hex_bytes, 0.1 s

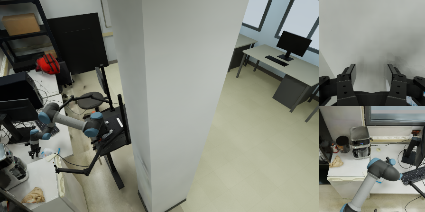R -1356 1703 1057, -11 85 -52, 17 53 83, 45. Camera 1740, 0 67 74, 100 0 0

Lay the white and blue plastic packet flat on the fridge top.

7E880C80C8007FC7F9787
